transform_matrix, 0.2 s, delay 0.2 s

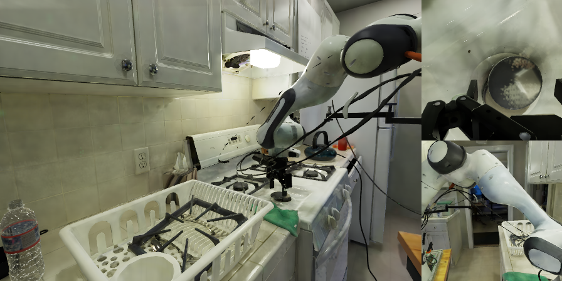R 526 -376 7, 0 1 -100, 70 -71 -1, 89. Camera 397 534 385, 44 -88 -15, -89 -45 -3
matrix: 0.714 0.701 0.000 0.526 0.700 -0.714 0.011 -0.376 0.008 -0.008 -1.000 0.007; gripper: 0.089

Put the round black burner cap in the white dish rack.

matrix: 0.723 0.691 -0.003 0.523 0.691 -0.723 -0.003 -0.379 -0.004 0.001 -1.000 -0.006
